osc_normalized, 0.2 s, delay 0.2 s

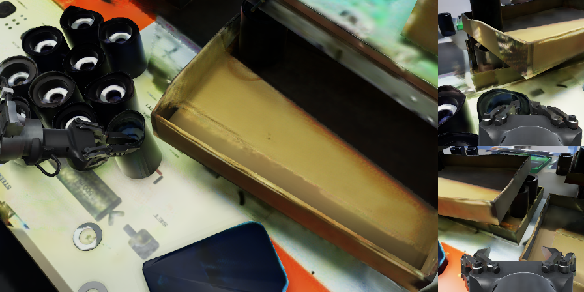R 405 -447 184, 73 31 -61, 37 -93 -3, 89. L 412 159 118, 73 -44 -53, -52 -86 1, 18. Camera 199 -221 816, 39 31 -87, 63 -78 0

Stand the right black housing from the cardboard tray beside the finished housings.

[0.000, 0.000, 0.000, 0.000, 0.000, 0.000, -1.00, 0.001, -0.002, 0.000, -0.002, -0.012, 0.011, 0.24]
